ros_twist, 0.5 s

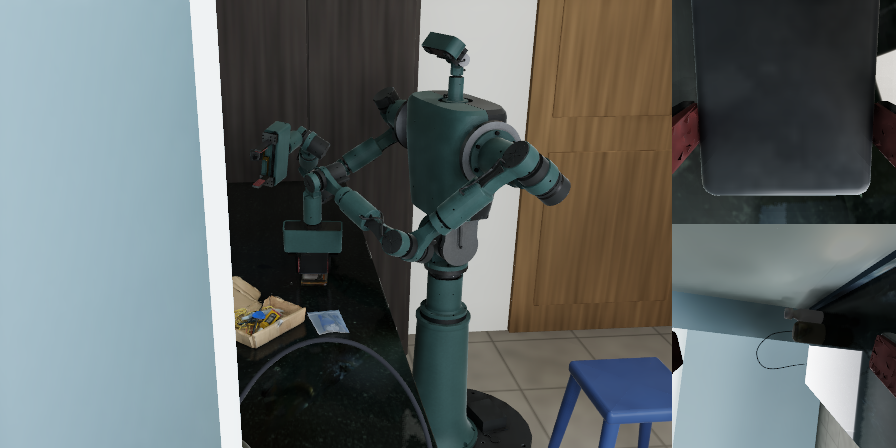R 524 -40 341, 62 78 -7, 6 -14 -99, 86. L 378 -55 41, -10 -28 -95, -94 35 -1, 76. Camera 945 1678 831, -32 -88 -34, -94 34 0

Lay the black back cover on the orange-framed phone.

right_twist: {linear: {x: 0.000, y: 0.000, z: 0.000}, angular: {x: 0.00, y: 0.00, z: 0.00}}
right_gripper: {position: 0.086}
left_twist: {linear: {x: 0.004, y: 0.000, z: -0.012}, angular: {x: -0.01, y: -0.01, z: 0.00}}
left_gripper: {position: 0.070}
